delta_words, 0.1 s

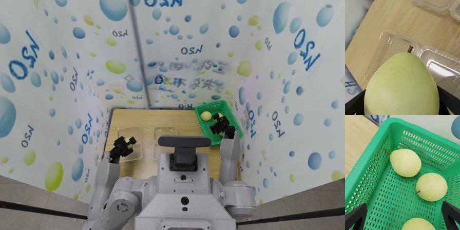R 302 1183 667, -26 66 71, 82 -24 52, 89. L -307 1166 501, 16 74 66, 56 48 -68, 75. Camera 1343, 0 85 53, 100 1 0

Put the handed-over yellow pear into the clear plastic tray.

R right 20 down 18 away 9 tipaway 1 cw 5 tipright 3 open 1 L left 25 down 17 near 11 tipnear 6 ccw 8 tipright 2 close 6
